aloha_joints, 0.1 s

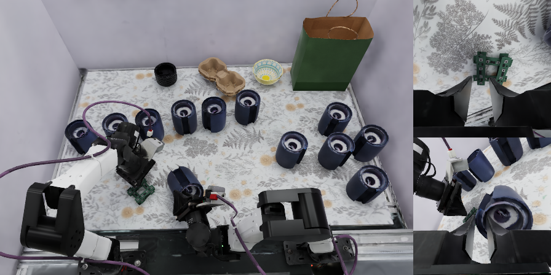R joints 88 111 42 62 74 46, 171 90 112, 97 24 -3, 17 -77 -62, 18. L joints -15 84 51 -44 5 27, 249 241 53, 20 -14 -97, -67 -74 -3, 31. Camera -178 11 952, 54 -1 -84, -6 -100 -3
[-0.255, 1.471, 0.896, -0.769, 0.088, 0.473, 0.34, 1.538, 1.942, 0.729, 1.087, 1.287, 0.800, 0.19]

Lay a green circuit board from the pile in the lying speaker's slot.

[-0.255, 1.471, 0.896, -0.769, 0.088, 0.473, 0.34, 1.544, 1.994, 0.723, 1.280, 1.283, 0.819, 0.00]
